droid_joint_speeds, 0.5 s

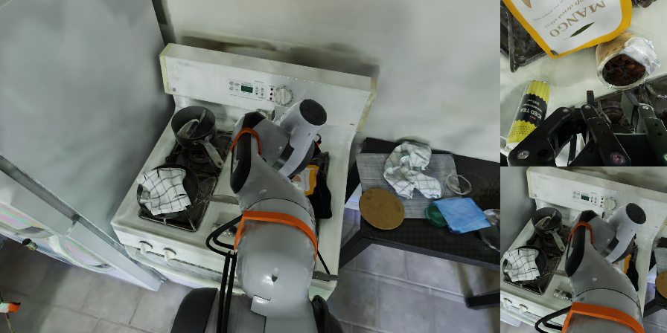R joints -10 18 11 -101 21 131 -70, 698 62 146, 23 35 -91, -83 55 0, 34. Camera 179 -9 891, 53 11 -84, 21 -98 0

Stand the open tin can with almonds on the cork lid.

[0.03, 0.10, 0.01, -0.03, 0.01, 0.15, -0.01, 0.60]
